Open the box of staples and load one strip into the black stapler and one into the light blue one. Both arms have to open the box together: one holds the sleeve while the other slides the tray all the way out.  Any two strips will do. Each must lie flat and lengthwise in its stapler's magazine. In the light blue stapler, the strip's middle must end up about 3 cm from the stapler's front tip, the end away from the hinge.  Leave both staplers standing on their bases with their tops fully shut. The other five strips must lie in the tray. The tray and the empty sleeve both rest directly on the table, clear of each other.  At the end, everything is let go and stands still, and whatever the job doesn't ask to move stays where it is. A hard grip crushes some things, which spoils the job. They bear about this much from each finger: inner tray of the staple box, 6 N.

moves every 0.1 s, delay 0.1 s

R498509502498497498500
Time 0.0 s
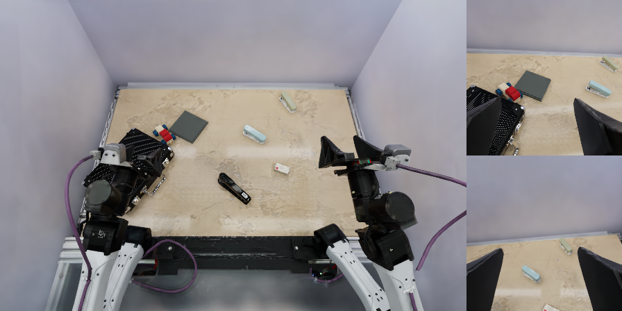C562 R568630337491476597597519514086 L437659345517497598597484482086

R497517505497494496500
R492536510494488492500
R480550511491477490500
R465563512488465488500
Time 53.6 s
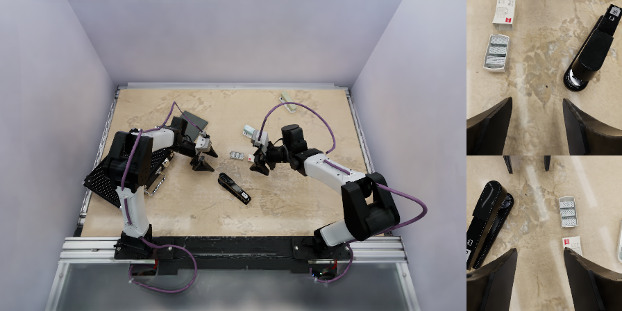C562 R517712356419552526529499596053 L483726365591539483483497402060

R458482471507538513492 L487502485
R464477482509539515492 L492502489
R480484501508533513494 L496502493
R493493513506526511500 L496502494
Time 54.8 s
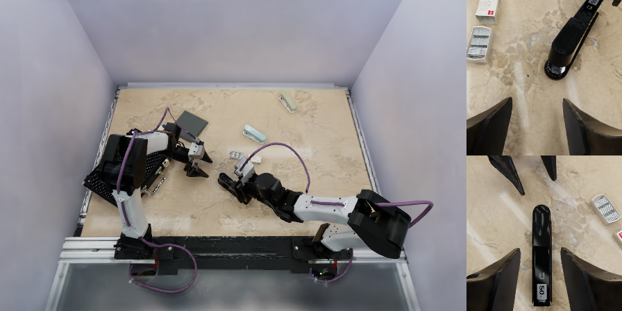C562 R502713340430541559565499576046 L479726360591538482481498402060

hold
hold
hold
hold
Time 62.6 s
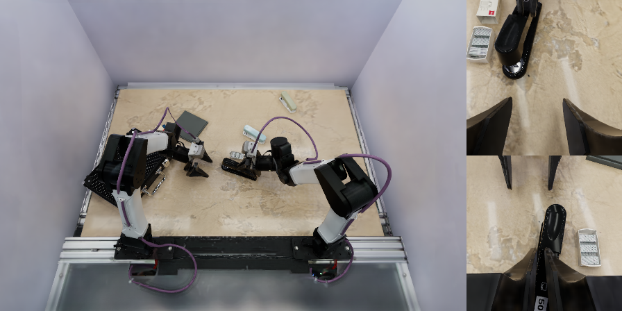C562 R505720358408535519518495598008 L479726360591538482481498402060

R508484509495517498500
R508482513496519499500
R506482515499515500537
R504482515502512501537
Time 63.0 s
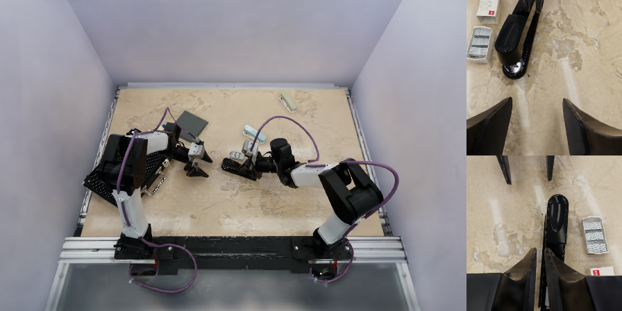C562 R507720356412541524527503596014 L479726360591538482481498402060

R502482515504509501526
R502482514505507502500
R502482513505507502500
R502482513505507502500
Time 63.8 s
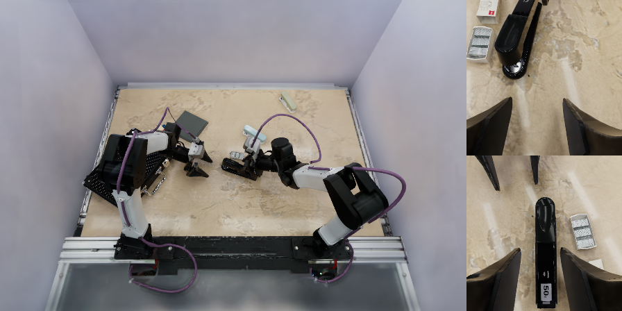C562 R508717359414541532535502593045 L479726360591538482481498402060

R498494505
R498494504
R498495504
R498495504
R498495503
R498496502
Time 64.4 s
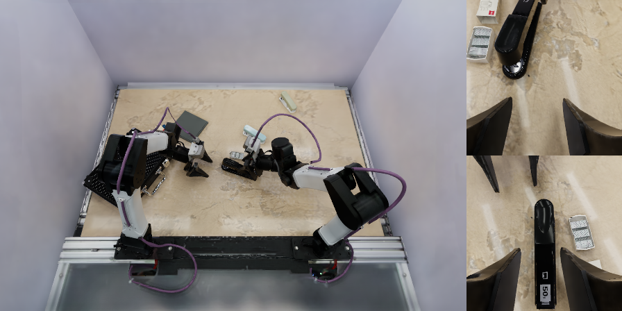C562 R508717359414540532536501593045 L479726360591538482481498402060

R498498501
hold
hold
hold
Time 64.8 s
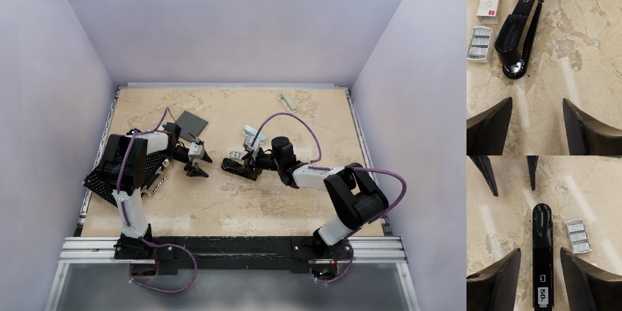C562 R507716360414539533536500593045 L479726360591538482481498402060

hold
hold
R500507501
R500512503
R500519503
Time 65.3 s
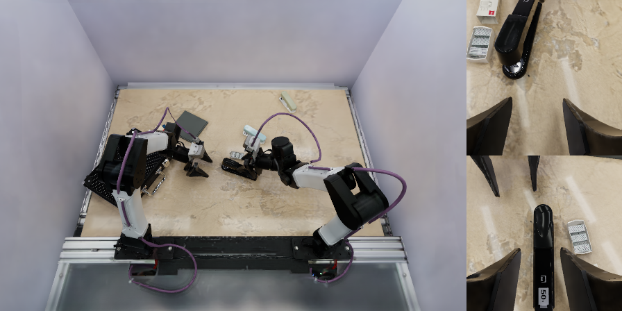C562 R507716360413538532535500594045 L479726360591538482481498402060

R501523502
R501522501
R502521499
R503517497
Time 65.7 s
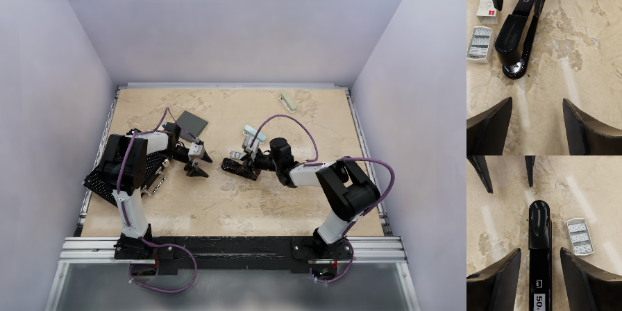C562 R506720362413538532535500594045 L479726360591538482481498402060

R504514495
R505512493
R505512493498500498500
R505512493497500497500
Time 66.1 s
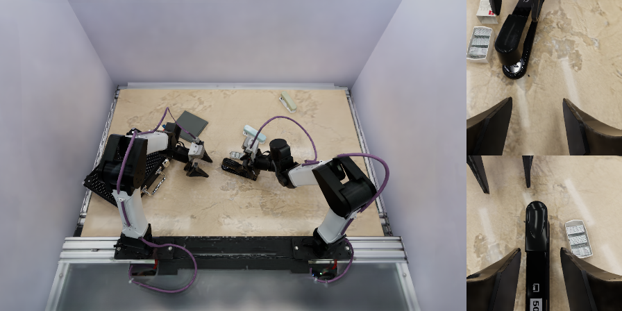C562 R506721362413537533535499594045 L479726360591538482481498402060

R503509496
R502505498
R502505498
R502505498
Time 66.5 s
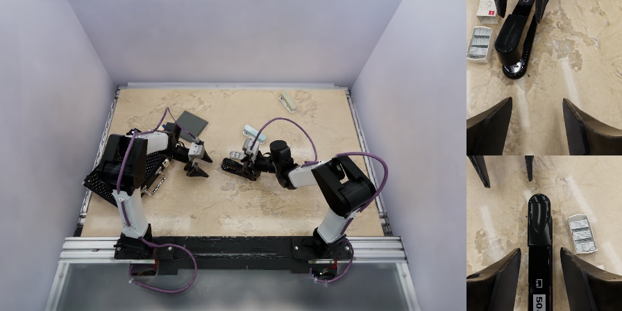C562 R507723361413538532535500594045 L479726360591538482481498402060

R502504498
R502503499
R501502499
hold
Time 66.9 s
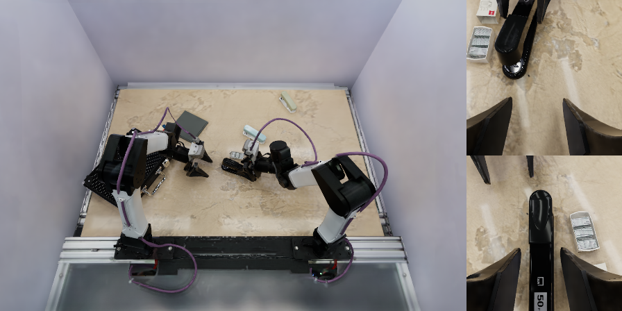C562 R507724361414539532535501594045 L479726360591538482481498402060

hold
hold
hold
R500499501501501501463
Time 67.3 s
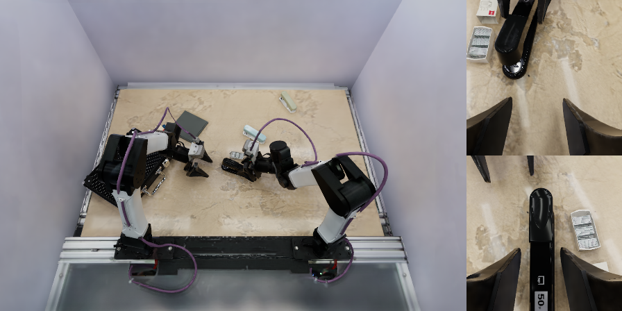C562 R507724360414540531535501594045 L479726360591538482481498402060

R500499501501501501463
R500499501501501501475
R499498501500500501487
R499498501500500501487
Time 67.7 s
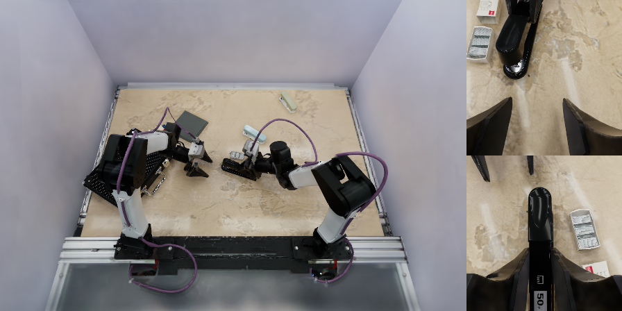C562 R507724360414540532535500594023 L479726360591538482481498402060

R499499501500501501487
R499498501
R499498501
R500499502
R500499502
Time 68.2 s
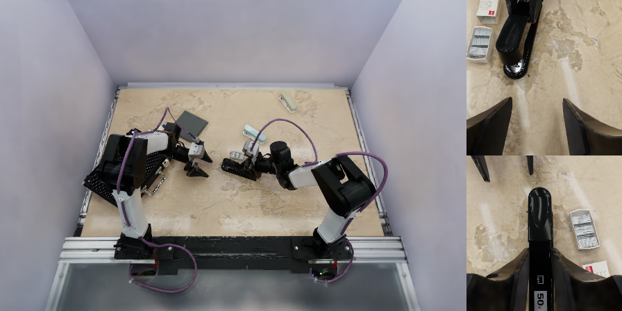C562 R507724360414540532535501594023 L479726360591538482481498402060

hold
hold
hold
hold
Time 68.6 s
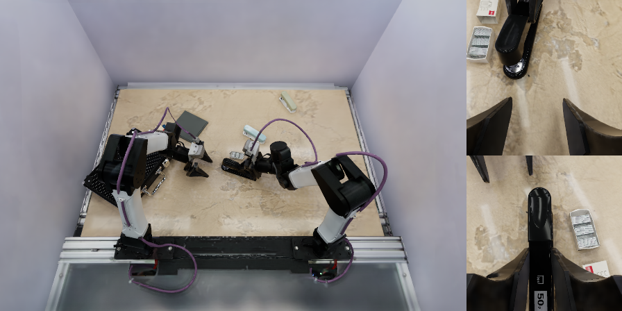C562 R507724361414539532536501593023 L479726360591538482481498402060

R499492499501498500490
R498486497501497500490
R495486490501490500490
R492487482501483500490
R491490481501481500490
R489492481501481501490
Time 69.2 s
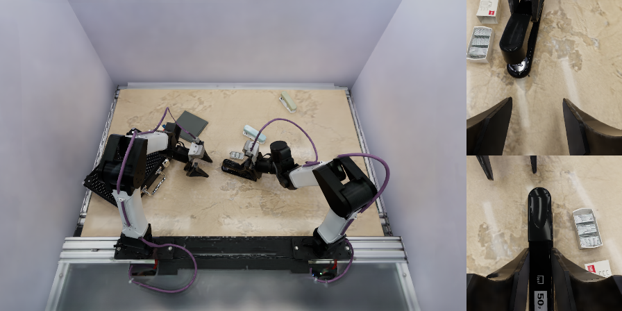C562 R508724359413541529532501595023 L479726360591538482481498402060

R491496484501485502490
R492500487501488502490
R493499490501490502490
R493499491500492502490
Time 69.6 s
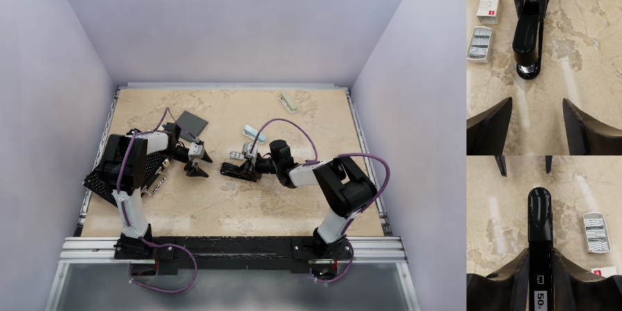C562 R507724357411540522525500597023 L479726360591538482481498402060

R494499492499493501490
R494499492499493501490
R494499492499493501490
R494499492499493501490
R495499492499494501490
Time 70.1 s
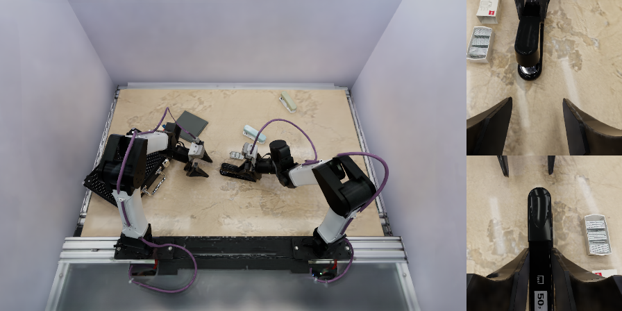C562 R506724357411539521523500597023 L479726360591538482481498402060

R496499493499495500490
R497499495499497500490
R498499496
R499499497
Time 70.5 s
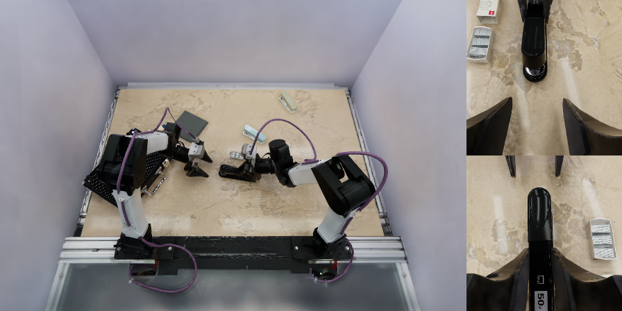C562 R506724356410539517519500598023 L479726360591538482481498402060

R499499498
hold
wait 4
R500499500500500500525 L507504499
R500499500500500500525 L513508498
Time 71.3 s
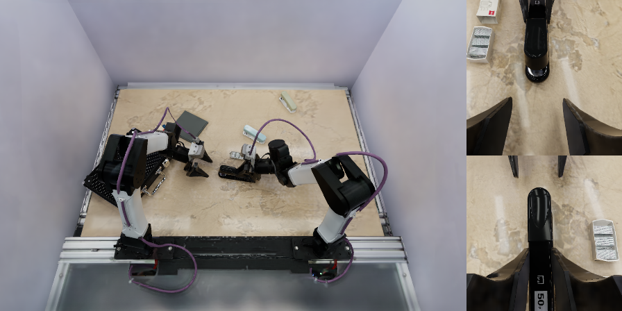C562 R505724355409539516518501598024 L479726360591538482481498402060

R501499501500501500522 L521512497
R503498506 L526517494
R504498508502503500500 L528516492
R504498507502503500500 L526514494
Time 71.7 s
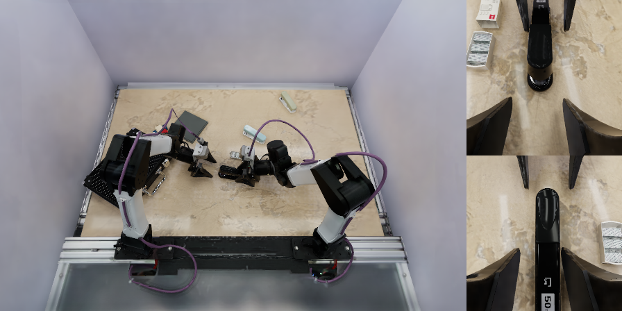C562 R504725353409539513515502599047 L484728360591538482482498402060

R495497509502503500500 L521511497
R486496509 L519509498
R473495512 L512509498
R463495513 L507509498
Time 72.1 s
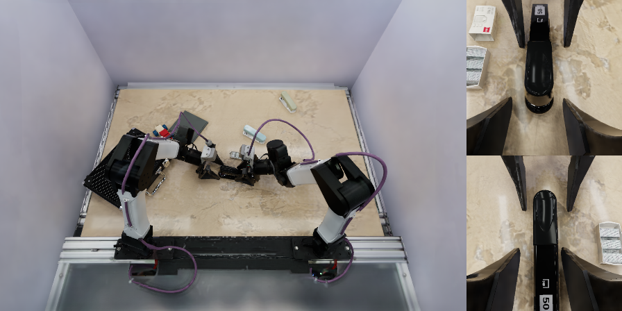C562 R503724354409539514516502599047 L491730359591536482481498402060

R464500511 L502509498500499503500
R471505510 L500509498500499503500
R484507509499504499500 L499509497500500503500
R491506508500503499500 L499509497500500503500
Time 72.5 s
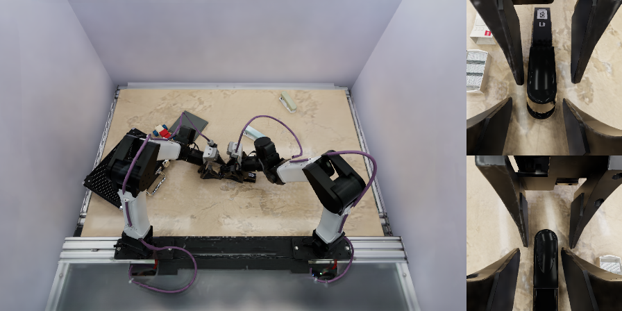C562 R493722356409539513515501599047 L492730359592536482482498402060

R496505507 L500508497
R497505506 L500506497
R497505505 L500503497
R497506505
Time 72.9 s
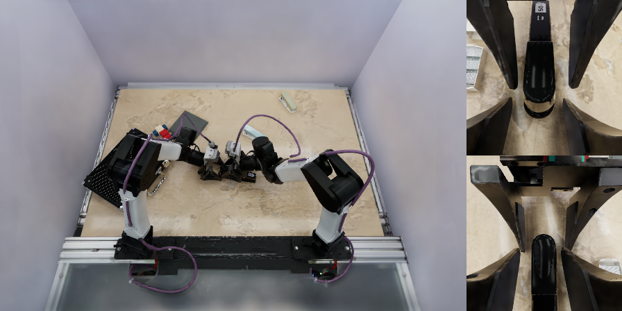C562 R492722357409539514516501599047 L492732359591538482482497402060

R497505504
R497502503
R498499502
R499498501
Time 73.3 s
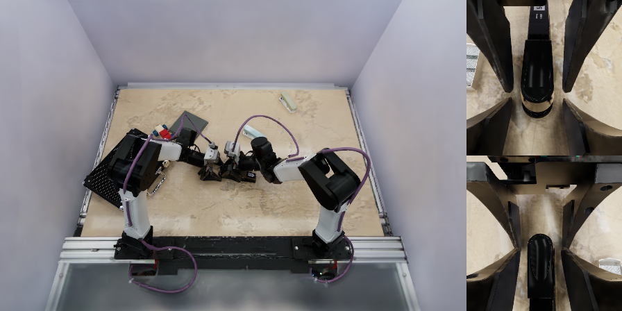C562 R491724358410540515517501599047 L491732358590539482482496402060

hold
hold
hold
hold
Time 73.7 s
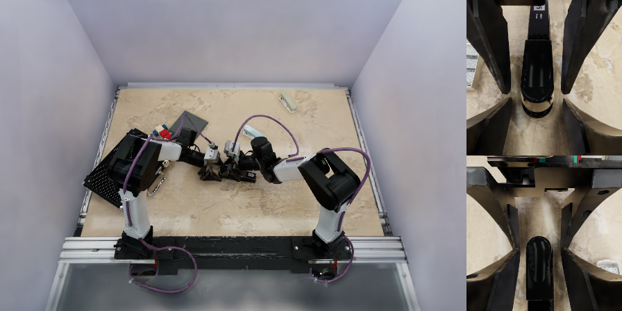C562 R491723358409539516517500598047 L491732358590539482482496402060

hold
R500500499499500500476 L500499501501500500466
R500500499499500500476 L500499501501500500466
R500500499499500500483 L500499501501500500476
R500500499500500500495 L500499501501500500491
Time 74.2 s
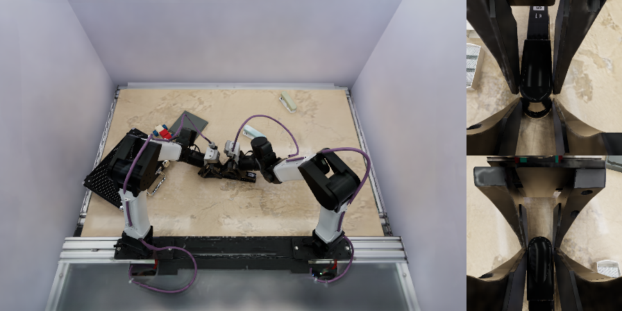C562 R491723358409539516517500598030 L491732358590539482482496402036

R500500499500500500495 L500499501501500500491
R500500499500500500494 L500499501501500500491
R500500500500500500504
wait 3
R501494499
R503488499
R505482499
R506476498
R510467498
R513459499 L499499502
